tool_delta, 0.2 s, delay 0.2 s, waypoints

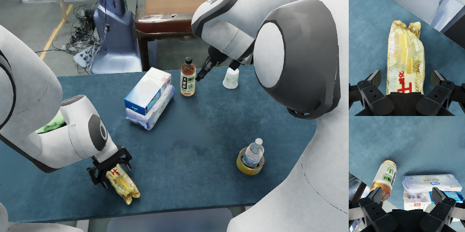R 99 581 676, -37 91 19, -47 0 -88, 85. L -210 764 335, 22 94 -26, -75 -1 -66, 85. Camera 799, -1 78 62, 100 1 0

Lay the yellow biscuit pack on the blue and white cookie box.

R500500500500500500499 L496499510500500500466
